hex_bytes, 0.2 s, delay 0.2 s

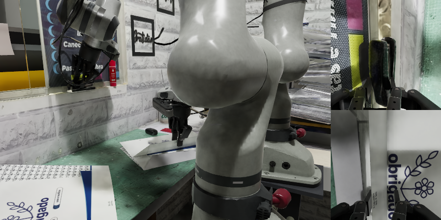R 45 318 960, -9 98 18, -47 -20 86, 36. L -339 94 1013, -45 85 29, 71 53 -46, 35. Camera 372, 0 20 98, 100 0 0

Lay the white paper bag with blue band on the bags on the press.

8068067FD800800800FFD8068327507F58007FFFEF
